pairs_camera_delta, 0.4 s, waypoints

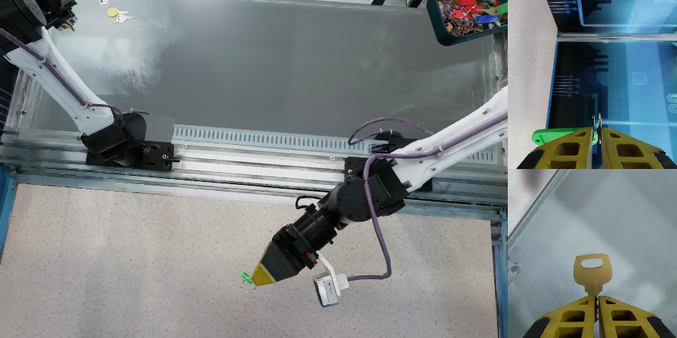R -474 -374 832, -6 6 100, 80 -60 8, 0. L 7 165 496, -77 63 -10, -2 -19 -98, 5. Camera 752, 0 -20 -98

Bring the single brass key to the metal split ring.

R: position x=+8 y=+6 z=-22 rotation rx=-5.4 ry=+4.6 rz=-2.9 grip=+15 | L: position x=+0 y=+0 z=+1 rotation rx=+0.2 ry=+0.2 rz=+0.0 grip=-5
